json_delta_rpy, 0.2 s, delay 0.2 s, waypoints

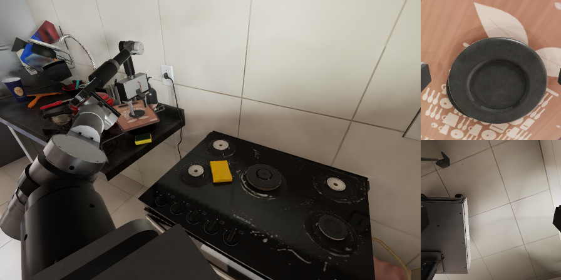R 463 -415 104, 4 1 -100, 1 -100 -1, 82. L 419 1019 177, 4 2 -100, -92 -40 -4, 82. Base. Head 51 34. Camera 112 57 623, 52 64 -56, 78 -63 1

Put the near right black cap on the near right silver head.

{"right": {"position": {"x": 0.3, "y": -0.3, "z": -0.7}, "rotation": {"roll": 0.0, "pitch": -0.1, "yaw": -0.2}}, "left": {"position": {"x": -3.2, "y": 1.3, "z": -20.7}, "rotation": {"roll": -0.1, "pitch": 0.2, "yaw": 0.2}}, "head": {"pan": -0.1, "tilt": -0.1}}
